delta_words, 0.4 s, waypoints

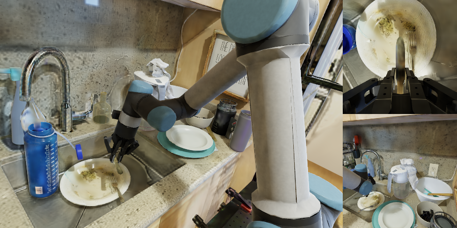R -121 494 636, -21 98 -6, 90 22 37, 16. Camera 666, 7 41 91, 98 -18 0

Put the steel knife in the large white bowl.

R right 125 up 82 away 65 tipaway 3 cw 18 tipright 7 close 16
